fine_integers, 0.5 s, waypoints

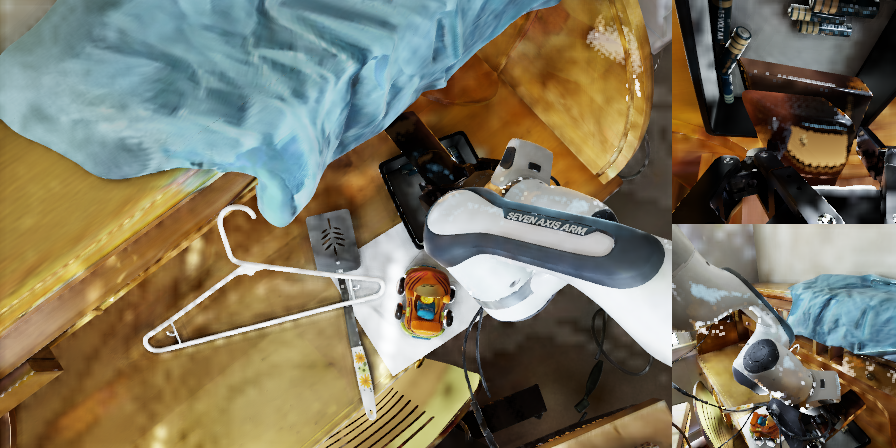R 602 -80 100, 57 15 -81, -20 98 4, 54. Camera 401 183 968, 21 -8 -97, -36 -93 0
60241,-8042,10042,-2330,25084,1360,5443

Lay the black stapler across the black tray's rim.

56337,-8338,8987,-766,25619,371,1728
